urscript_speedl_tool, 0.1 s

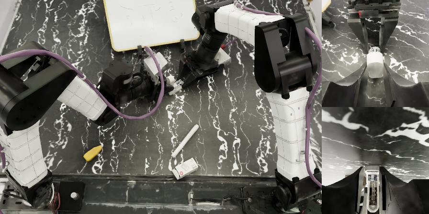R 80 696 465, -27 94 -20, 55 -2 -83, 26. L 28 658 430, 83 25 50, 52 1 -86, 23. Camera 707, 1 88 47, 100 -1 0

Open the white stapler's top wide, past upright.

speedl(in_tool([0.002, -0.003, 0.000, -0.03, -0.03, 0.01]), a=5) # right
rq_move(255) # right
speedl(in_tool([0.000, 0.000, 0.000, 0.00, 0.00, 0.00]), a=5) # left
rq_move(199) # left
